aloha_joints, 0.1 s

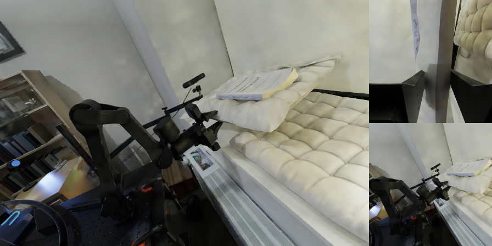R joints 9 109 29 86 -4 87, 441 80 169, 97 21 11, 12 -3 -99, 30. Camera 322 -384 411, -1 91 -42, 91 -17 -38
[0.153, 1.903, 0.511, 1.504, -0.062, 1.526, 0.35]

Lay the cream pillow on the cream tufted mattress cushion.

[0.118, 1.913, 0.515, 1.511, -0.072, 1.536, 0.00]
